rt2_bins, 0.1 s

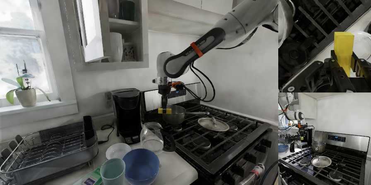R 549 209 204, 0 -3 -100, -70 72 -2, 27. Camera 53 673 481, 85 -48 -23, -50 -86 -4

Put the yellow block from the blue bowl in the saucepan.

0 138 109 128 129 128 120 254
